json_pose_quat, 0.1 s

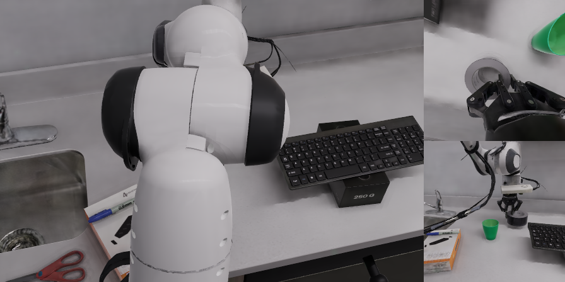R 619 -238 66, 0 -1 -100, -26 97 -1, 22. Camera -194 11 874, 66 -19 -72, -27 -96 1
{"arm": {"position": [0.619, -0.238, 0.066], "rotation": [0.001, 0.130, -0.991, 0.004], "gripper": 0.022}}

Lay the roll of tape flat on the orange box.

{"arm": {"position": [0.618, -0.237, 0.071], "rotation": [0.002, 0.129, -0.992, -0.001], "gripper": 0.000}}
